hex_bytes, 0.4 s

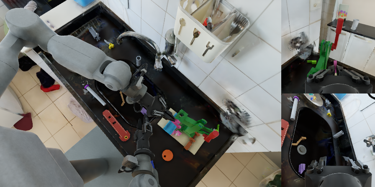R 9 764 157, -1 48 88, 54 -74 41, 43. L 131 668 131, 77 47 -43, -41 -15 -90, 7. Camera 1080, 0 94 34, 100 0 0

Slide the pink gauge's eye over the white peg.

800800800800800800812736848A1B76172F931FFF
